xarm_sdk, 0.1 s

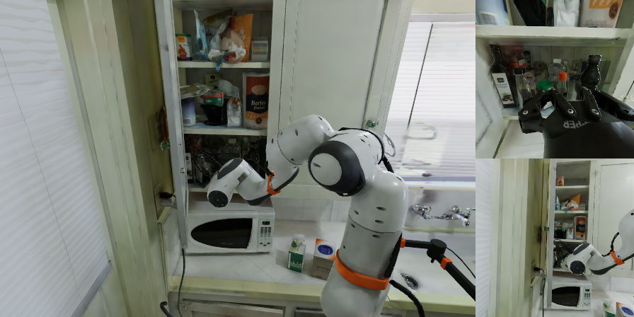R 678 -46 529, 78 -62 -4, -62 -78 0, 48. Camera -240 526 978, 77 -52 -37, -55 -83 0
arm.set_servo_cartesian([678.2, -45.8, 528.5, 173.3, -87.9, -31.9])
arm.set_gripper_position(464)

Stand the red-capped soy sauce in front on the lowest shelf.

finish()
